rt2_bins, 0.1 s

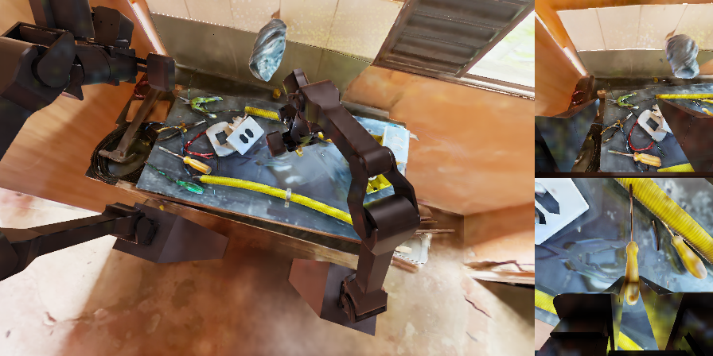R 361 -55 57, 8 6 -99, 59 -81 0, 16. L 350 302 273, 76 1 -66, 0 -100 -1, 86. Camera 37 -59 645, 32 10 -94, 28 -96 0

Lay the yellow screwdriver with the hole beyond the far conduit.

0 128 128 130 128 128 128 255 128 128 128 128 128 128 0
